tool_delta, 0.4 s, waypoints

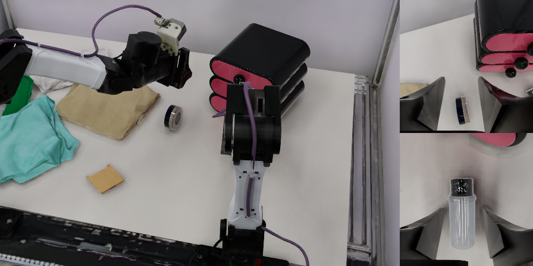R 113 1029 996, 10 74 66, 99 0 -14, 60. L -50 874 1136, 54 30 79, 83 1 -56, 49. Camera 1048, 0 70 72, 100 0 0

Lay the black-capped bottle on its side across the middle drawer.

R506498502500503500462 L500500500500500500499
